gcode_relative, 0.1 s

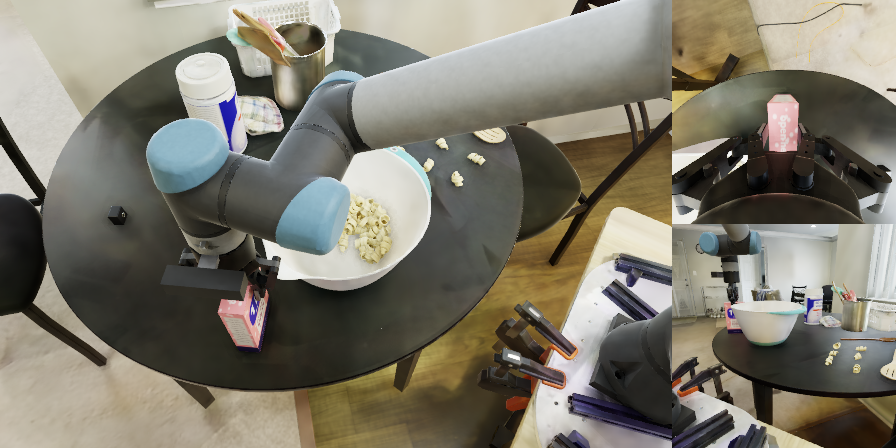R 565 286 144, 0 0 -100, 87 50 0, 44. Camera 273 446 732, 34 -47 -82, -81 -58 0

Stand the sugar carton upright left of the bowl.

G91 G1 X0.2 Y0.1 Z20.2 A0.0 B0.0 C0.0 S44.2
